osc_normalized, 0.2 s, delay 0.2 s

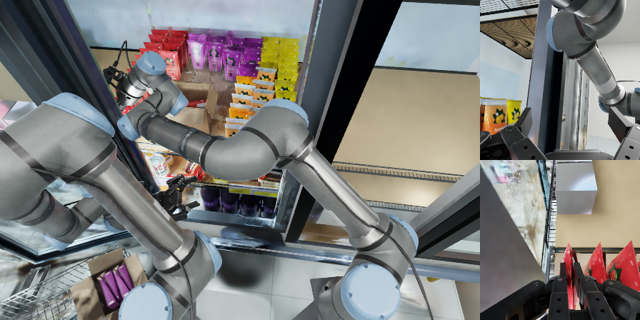R 678 451 146, 10 67 -73, 98 -18 -3, 11. L 332 144 148, 9 -92 38, -99 -6 9, 87. Camera -102 40 928, 56 -3 -83, -8 -100 -2

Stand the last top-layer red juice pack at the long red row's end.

[0.000, -0.001, -0.010, 0.000, 0.000, 0.000, 1.00, 0.000, 0.000, 0.000, 0.000, 0.000, 0.000, -0.99]
